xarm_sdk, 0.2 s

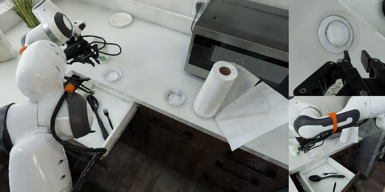R 622 458 96, 27 -31 -91, -59 69 -41, 27. Camera 149 -121 799, 50 31 -81, 53 -85 0
arm.set_servo_cartesian([622.0, 458.1, 95.9, -155.8, -0.1, -139.3])
arm.set_gripper_position(256)

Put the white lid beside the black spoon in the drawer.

arm.set_servo_cartesian([620.0, 452.6, 87.6, -155.9, -0.2, -139.4])
